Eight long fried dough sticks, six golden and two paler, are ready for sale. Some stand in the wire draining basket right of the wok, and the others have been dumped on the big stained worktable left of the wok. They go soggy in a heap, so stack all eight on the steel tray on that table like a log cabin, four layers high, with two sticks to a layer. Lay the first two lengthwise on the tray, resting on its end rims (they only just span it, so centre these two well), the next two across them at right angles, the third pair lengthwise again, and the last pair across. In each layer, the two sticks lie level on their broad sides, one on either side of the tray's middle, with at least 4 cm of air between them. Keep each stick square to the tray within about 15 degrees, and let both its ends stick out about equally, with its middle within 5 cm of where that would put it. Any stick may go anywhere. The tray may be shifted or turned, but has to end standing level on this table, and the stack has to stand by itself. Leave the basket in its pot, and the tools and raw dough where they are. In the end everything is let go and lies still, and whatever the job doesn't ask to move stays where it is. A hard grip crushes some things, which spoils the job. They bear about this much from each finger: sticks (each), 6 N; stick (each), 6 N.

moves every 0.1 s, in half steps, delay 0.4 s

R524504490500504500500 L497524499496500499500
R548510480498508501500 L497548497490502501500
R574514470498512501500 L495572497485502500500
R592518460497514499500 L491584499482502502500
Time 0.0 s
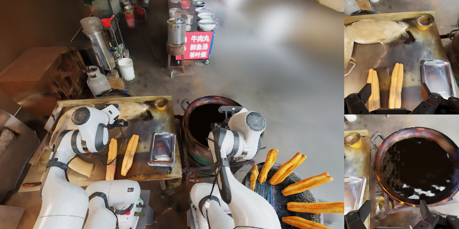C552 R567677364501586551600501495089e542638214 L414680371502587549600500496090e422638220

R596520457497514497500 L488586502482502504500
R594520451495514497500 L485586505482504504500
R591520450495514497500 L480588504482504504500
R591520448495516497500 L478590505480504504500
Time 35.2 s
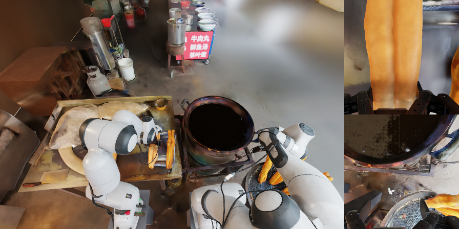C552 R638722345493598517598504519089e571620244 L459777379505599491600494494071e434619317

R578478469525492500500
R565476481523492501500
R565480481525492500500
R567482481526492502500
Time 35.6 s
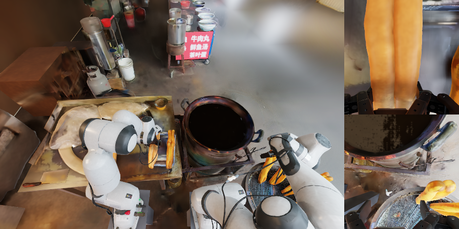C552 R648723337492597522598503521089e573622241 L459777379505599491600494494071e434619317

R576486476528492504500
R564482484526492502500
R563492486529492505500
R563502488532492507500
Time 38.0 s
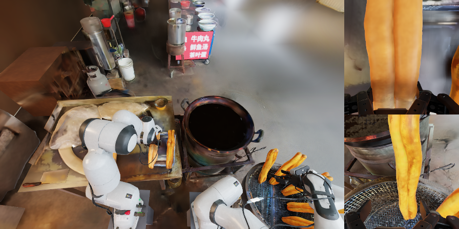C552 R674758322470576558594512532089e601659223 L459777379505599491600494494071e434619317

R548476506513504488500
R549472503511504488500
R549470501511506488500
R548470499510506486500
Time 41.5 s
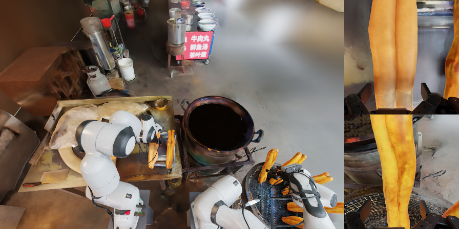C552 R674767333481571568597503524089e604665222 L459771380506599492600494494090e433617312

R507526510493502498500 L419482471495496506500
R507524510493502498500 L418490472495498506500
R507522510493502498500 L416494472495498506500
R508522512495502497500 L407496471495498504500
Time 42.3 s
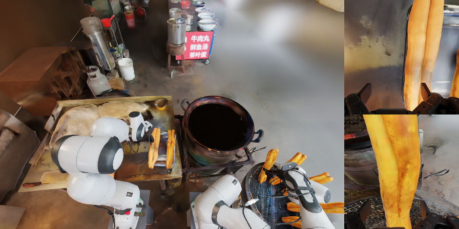C552 R673771336481572566597504524089e607666224 L442759375506599491600494501090e426611295

R506514506 L421490475495498506500
R505512509 L418490474495498504500
R505508509 L416492474495498504500
R504506507 L405492471495496504500
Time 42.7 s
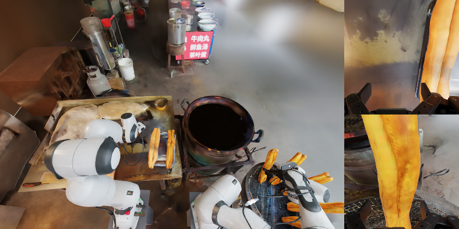C552 R673772336481573566597504523089e607666225 L430759371506599490600495504090e423611293

R505504503 L419492475495498504500
R506502498500500500464 L416492474495498504500
R508500498500500500464 L414492473495498504500
R506498498500500500464 L407492471495496506500
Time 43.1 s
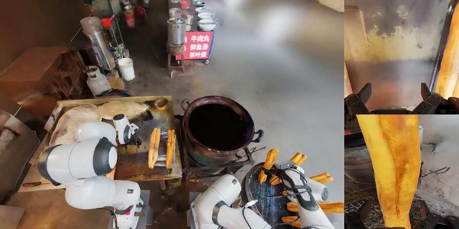C552 R673773337482574564597504523089e608667225 L418759368505599490600496508090e421611290

R501498497500498500481 L421492475495498504500
L418492474495498504500
R496498501 L414492473495498504500
L403494472495496504500
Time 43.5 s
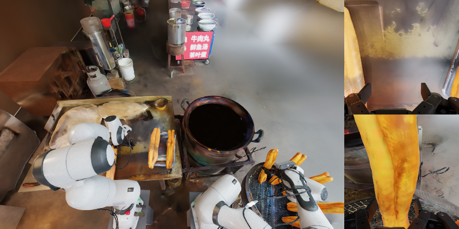C552 R674774338483574565597503523064e608668225 L406759365505599489599496511090e419611289

L417494476495498504500
L416500479495498504500
L412508480494498506500
L402516481494498506500
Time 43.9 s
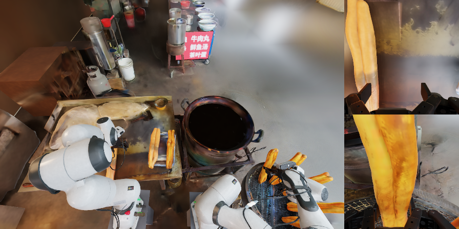C552 R674774337483574565597503522053e608668225 L395759362505599489599497514090e418611288

L416516487493498504500
R501484496 L422538493493500504500
R503472489 L427560496494500506500
R505450482497502499500 L444556501494502506500
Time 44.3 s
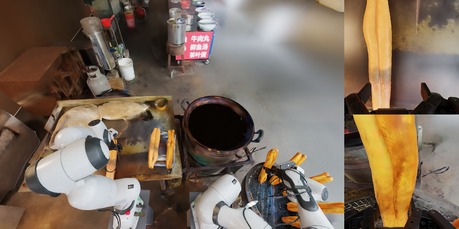C552 R674774337482574565597504523053e608668225 L385759357505599489598497518090e416611288

R504432472496504499500 L457546503491502505500
R495416466487510498500 L468528506493502504500
R485406461479514498500 L472516511495502504500
R474424464477514499500 L476510512
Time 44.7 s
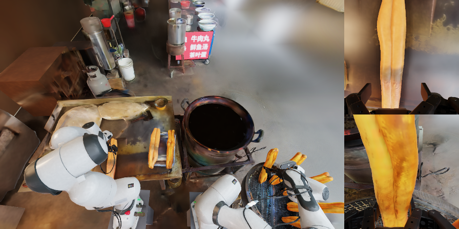C552 R674772338481574564597503524053e608668225 L377762355505599489598498520090e414611290

R459428465470516499500 L478508511
R454428466464518499500 L480508509
R454430468464520499500 L484508503
R454428466461522498500 L489508499
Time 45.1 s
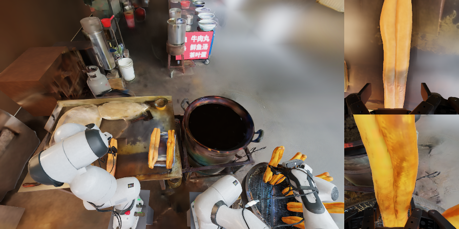C552 R678760336485575565598502521053e604663223 L375766354504599487598499520090e413612296

R455436464463522497500 L495504497
R455446464466522498500
R457460465469520501500 L499496498
R463482470476516503500 L501494497
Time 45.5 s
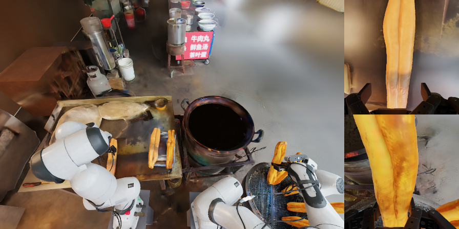C552 R675747335491582556599501514053e597649226 L373767356503599486598500520090e412613298

R469490474480514504500e454442542 L501494497
R472494479485514505500e463454535 L501494497
R474494483487514504500 L502494499
R476494484489512504500 L504494499
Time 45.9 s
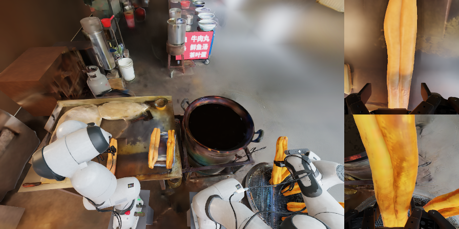C552 R672736332498589545600499507053e588635231 L372768356503599485598500519090e412613300

R476498484489512504500 L504494499
R476500484487510504500 L504494499
R476500484487510504500 L504496499
R477504486487510504500 L504496499
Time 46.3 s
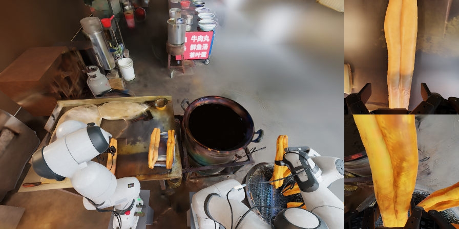C552 R671732331500592540600498503053e583630234 L372768355502599485598501519090e412613300

R479510486489510506500 L503498497
R479516488491510505500 L505498496
R480520490494508506500 L505500494
R480520490494508506500 L505500494
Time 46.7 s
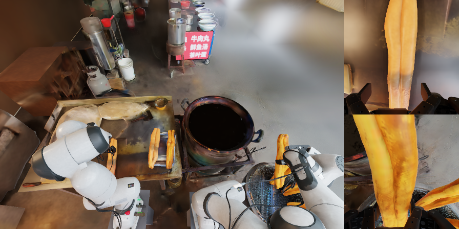C552 R670729330502593538600498501053e581628235 L372767356502599485598501519090e412613300

R481520491495508506500 L503500497
R481520491495508506500
R485518492495506506500
R492512494494504502500
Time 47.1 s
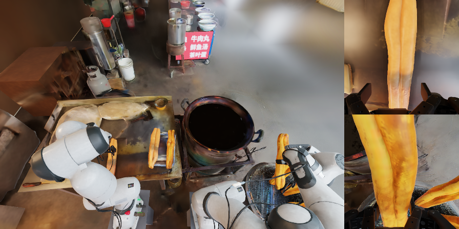C552 R670728330502593536600497500053e579627236 L372767356502599486598500519090e412613299

R499506498
hold
R505498503
R503498503
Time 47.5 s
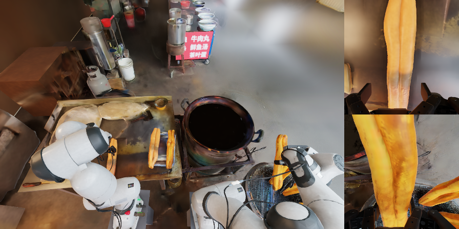C552 R667730329500594534600500498053e578626238 L372767355503599486598500519090e412613299

R503498503
R501498504
R499498504
R499498504
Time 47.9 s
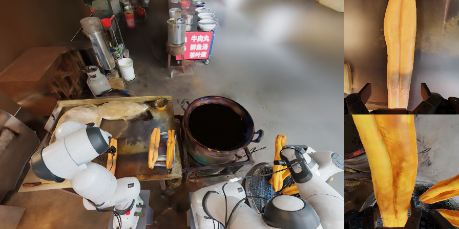C552 R667730328501595532600500497053e578624241 L372767355503599486598500519090e412613299

R499498504
R499498504
R478498517501504502500 L503518503
R457498530497510505500 L504536505497502499500
R432496545492516507500 L506550506
R419496549487518506500 L507560508
R423500541483518505500 L506564513497502499500
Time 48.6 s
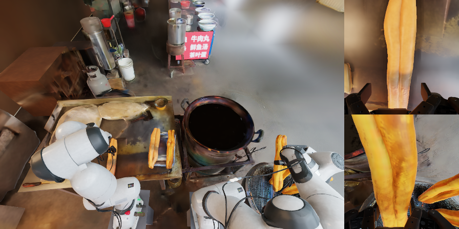C552 R668730328502595532600499497053e577624241 L372767355502599486598500519090e412613299

R425506534478520505500 L507564515
R426512530477522505500 L505560517
R424514531475522506500 L502558520
R443514518478516505500 L498548521
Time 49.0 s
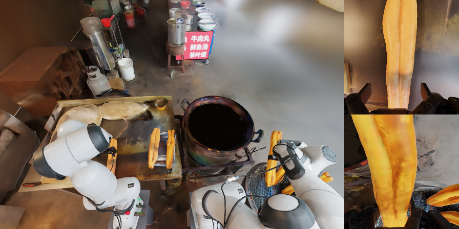C552 R658728336500595531599503490053e575622242 L373770354502599484598501519090e412614301

R441514519479516507500 L498546520
R437512520477518507500 L497546518
R429508527478520509500 L497548518
R442508521479516507500 L497544516
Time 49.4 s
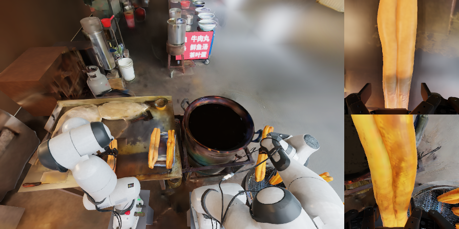C552 R646728344501597525598504480053e570619246 L374775354502599483598501519090e411616307

R440510521479516507500 L494542514
R436512522479518507500 L494542514
R427510529478520509500 L494544514
R440510523481516506500 L494540514
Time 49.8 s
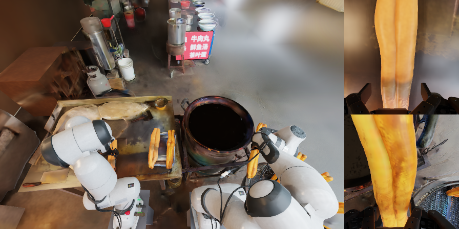C552 R636728350499598518595506471053e568616251 L374779355502599483598501519090e410617311

R439510526479516507500 L493540513
R433510527479518507500 L493540513
R423510535478520509500 L495540512
R440508528481516506500 L495538512
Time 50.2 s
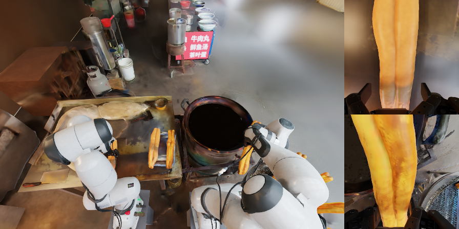C552 R626728355497599512592507462053e567615255 L374781355502598483598501518090e409618314

R438506530481516506500 L495538512
R437504533479518507500 L495536512
R427504536479520507500 L495536512
R443502531480516504500 L495534512
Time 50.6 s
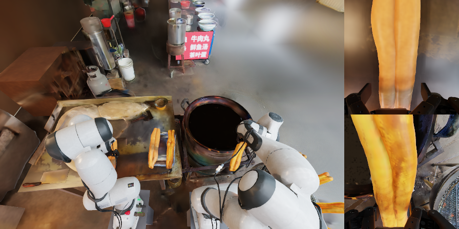C552 R615728360495600507588508453053e565614259 L373783355502598483598501518090e409620316

R441504531480516504500 L495530512
R434506531481516506500 L495528512
R425506536479520507500 L495526512
R442506529481514506500e480492563 L497526511
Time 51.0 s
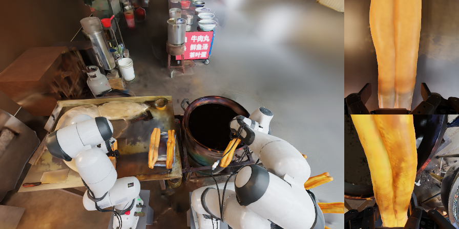C552 R604729365491600502583509445053e565613264 L373785355502598483598501518090e408620318

R438506530480516504500 L496524508
R434508529480518504500 L497520503
R424508532481520506500 L498512501
R439506526482514504500
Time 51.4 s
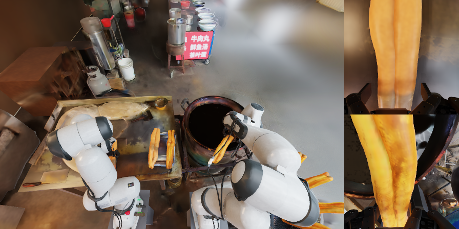C552 R593729370487599498577509437053e563612269 L373786356502599483598501518090e408621319

R437508526482514504500 L501496502500500500473
R431508528483518505500 L501492502500500500473
R419508530483520507500 L502492499500500500474
R434508525485516505500 L504492499500500500490
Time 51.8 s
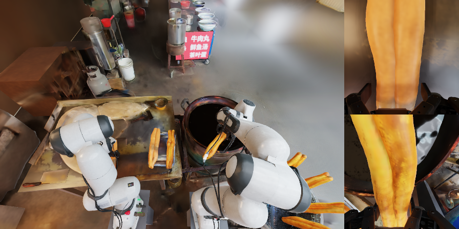C552 R582729375484599495571508430053e561611275 L373789356503599483598500518090e407623323

R432510524484516503500 L503494497
R426510525483516505500 L503494497
R416512527483518505500 L503494497
R431510522485514505500 L503494497
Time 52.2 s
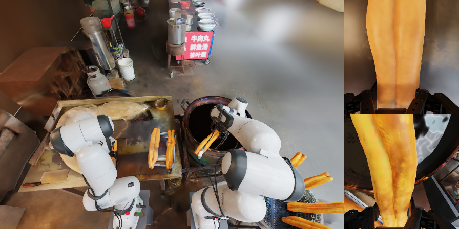C552 R571730379480598492564507423053e559611279 L372789357503599484598500518063e407624323

R429512522487516504500 L503494497
R425514522487518504500 L503494497
R416514525487520504500 L503494497
R431514522489514504500 L505494496
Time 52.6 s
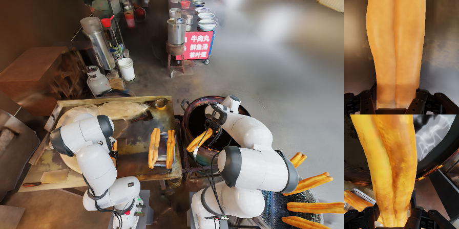C552 R560731383476597491556506418053e557611283 L372789357503599484598500518063e407624323

R428516523490516503500 L505490494
R424520524490518503500 L503486495
R414522525490520503500 L501484497
R429520522492516502500 L499486498
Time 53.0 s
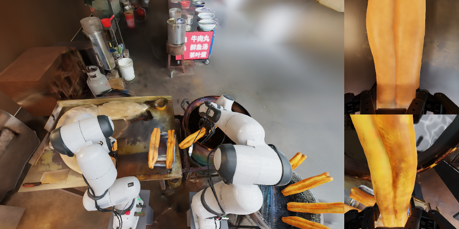C552 R549732385471595489548505413053e555611287 L372789357503599484598500518063e407623323

R427522521494516502500 L499482498
R423524520494518502500 L497478497
R412524520494520502500 L497472497
R427524515494516502500 L497476497
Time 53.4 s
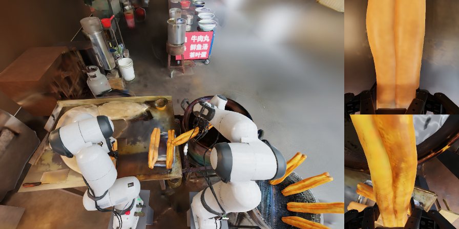C552 R537733388467594489540503408053e552611290 L373787357503599484598500518063e408622321

R424526512494516502500 L497470497
R420528513494518502500 L496466495
R412530513495520504500 L494460495
R427528508494516502500 L495466497
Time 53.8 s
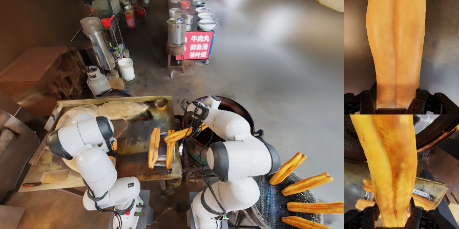C552 R525734390464593491531503405053e550612292 L373785357504599484598499519063e409621318

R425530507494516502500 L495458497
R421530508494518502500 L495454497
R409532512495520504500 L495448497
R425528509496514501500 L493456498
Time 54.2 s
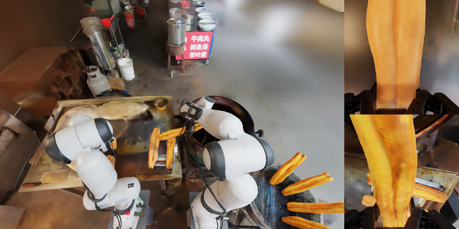C552 R514736392461592494522503403053e547612294 L374780357504599484598499518063e410618314

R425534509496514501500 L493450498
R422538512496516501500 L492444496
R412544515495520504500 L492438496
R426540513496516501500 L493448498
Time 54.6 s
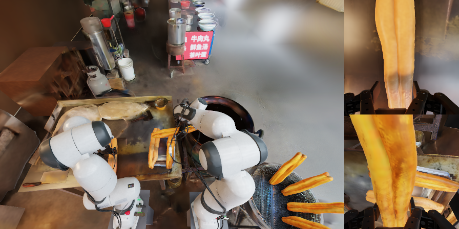C552 R502738393459591496513502401053e544613296 L374774357505599484598498518063e411616307

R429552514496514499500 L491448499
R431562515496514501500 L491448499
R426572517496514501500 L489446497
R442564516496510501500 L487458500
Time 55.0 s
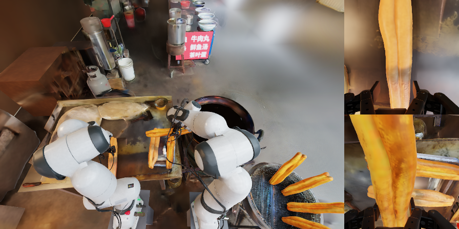C552 R491742394456590500504501400053e540614299 L374766357505599484598498518063e412613299

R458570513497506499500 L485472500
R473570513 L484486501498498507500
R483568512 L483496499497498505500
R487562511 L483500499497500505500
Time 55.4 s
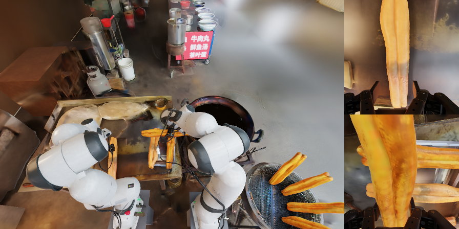C552 R481748395455589502496500400053e534616303 L375759356505599484598498518063e414611292

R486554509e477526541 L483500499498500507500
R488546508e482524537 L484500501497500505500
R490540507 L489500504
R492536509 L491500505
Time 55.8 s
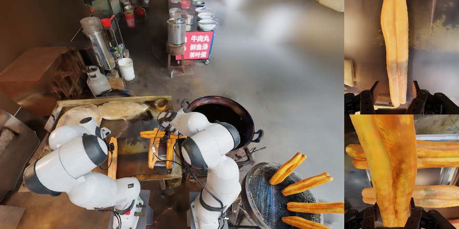C552 R478756395455589503492499400053e529620309 L375756356506599484598497518063e414611289

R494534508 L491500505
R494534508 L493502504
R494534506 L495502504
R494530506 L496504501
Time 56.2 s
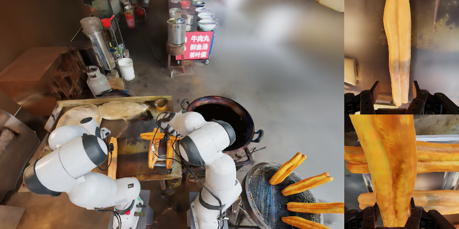C552 R477762395455590503492499400053e527622312 L374756356504599484598499518063e414611289

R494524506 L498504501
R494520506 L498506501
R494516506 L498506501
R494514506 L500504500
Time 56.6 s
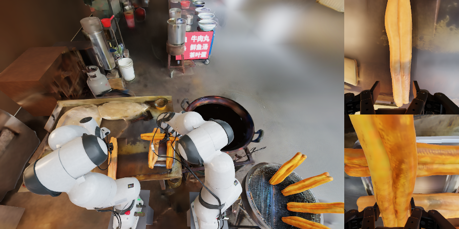C552 R477764396455589503492499400053e527623314 L373755356503599484598500518063e414611289

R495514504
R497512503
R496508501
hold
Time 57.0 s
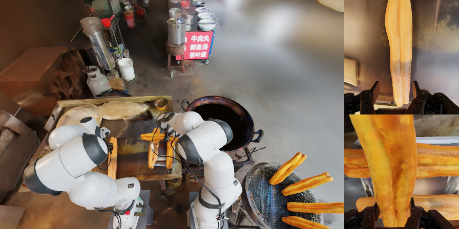C552 R477765396455589503492499400053e526624315 L373756356503599483598500518063e414611289

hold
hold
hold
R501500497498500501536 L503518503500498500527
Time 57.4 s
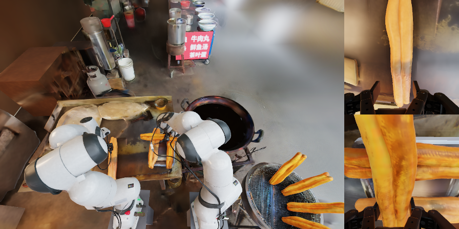C552 R476767397455589502494500400053e525625316 L373756356503598483598500518063e414611290

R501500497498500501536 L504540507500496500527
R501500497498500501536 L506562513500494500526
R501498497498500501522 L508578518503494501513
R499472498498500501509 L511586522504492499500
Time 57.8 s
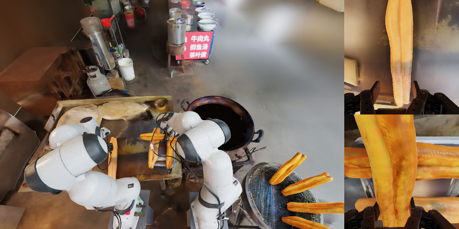C552 R476767397455589502494500400053e525625316 L373756356503598483598500518063e414611291

R499446498 L513586521504492499500
R511418496 L510576520504492499500
R527396492499498496500 L506564519504494499500
R533392485 L504550520504494499500
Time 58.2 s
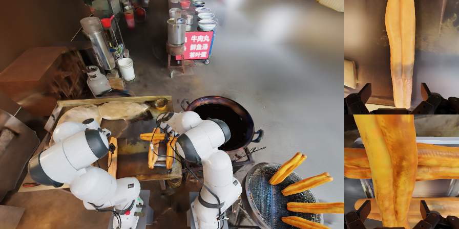C552 R476767397455589502494500400089e525625316 L372762357502598482598501519090e413612296

R556406472500494494500 L504542518504496499500
R577426459499492490500 L503538516505496496500
R596442451498490488500 L503536516505496496500
R584458453496492489500 L502530512506498498500
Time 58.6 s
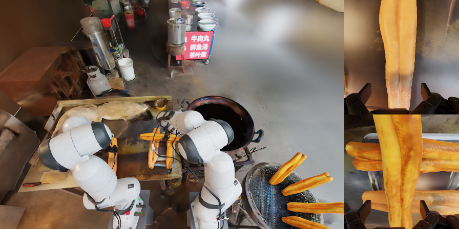C552 R477759399455589503495500400089e528622313 L374773358502598482598502522090e411615308

R586464454498490488500 L499530511506498498500
R589470457498490488500 L501530508506498498500
R597470457500488485500 L501530508506498498500
R584474461498490488500 L498526507506498498500
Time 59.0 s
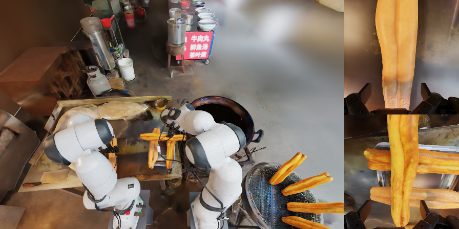C552 R486749399457590502499502400089e534618306 L374778359503598481597501523090e411618313

R588474460501488489500 L498526507506498498500
R592474458501486489500 L495526506506498498500
R599476456502484487500 L495526506506498498500
R583478459501486489500 L495524506506498498500
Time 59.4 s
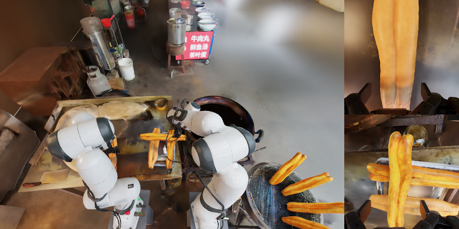C552 R498746396461592500504502400089e539615302 L374781360503598481597502523090e410620317

R585478458501486489500 L495522506506498498500
R587478458503484489500 L495522506506498498500
R598480458503482489500 L495522504506498498500
R582480461503486491500 L495520504506498498500
